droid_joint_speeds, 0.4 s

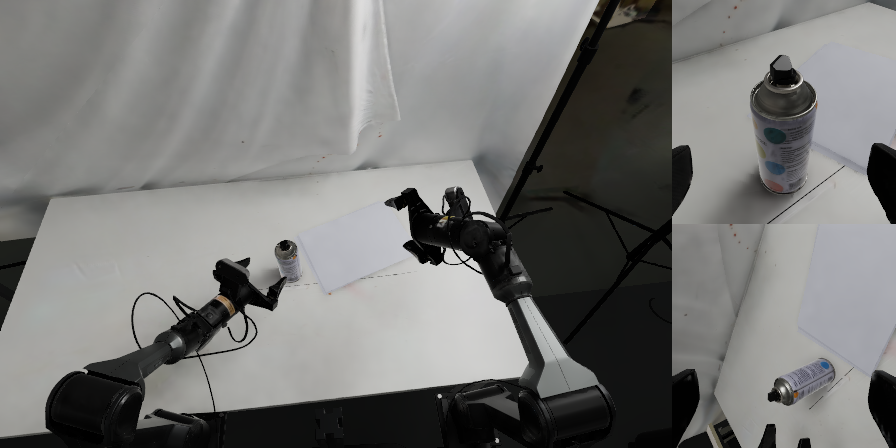R joints 10 73 -67 28 48 52, 337 -174 304, 62 43 -66, -54 -37 -75, 99. L joints -18 83 -23 29 -34 -20, 326 140 151, 76 -51 -41, -55 -83 1, 99. Camera -109 -17 975, 56 -3 -83, -7 -100 -2

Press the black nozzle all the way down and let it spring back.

[0.00, 0.00, 0.00, 0.00, 0.00, 0.00, 0.00, 0.01, -0.03, 0.01, 0.03, 0.00, -0.03, 0.01]
